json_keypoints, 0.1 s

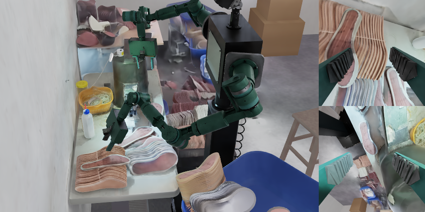R 333 -328 314, -9 4 -99, 91 -39 -10, 73. L 562 129 140, 44 -3 -90, 22 -97 14, 65. Camera 461 1560 1330, -9 -82 -56, -99 11 0
{"right": {"points": [344.8, -332.3, 433.0, 291.0, -309.4, 318.4, 375.9, -345.9, 308.9]}, "left": {"points": [509.5, 132.5, 248.2, 571.5, 88.0, 146.3, 552.9, 170.0, 134.6]}}

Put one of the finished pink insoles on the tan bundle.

{"right": {"points": [344.6, -332.3, 432.8, 290.9, -309.5, 318.2, 375.7, -346.0, 308.7]}, "left": {"points": [465.2, 80.7, 247.4, 530.3, 38.7, 146.5, 505.6, 117.9, 132.7]}}
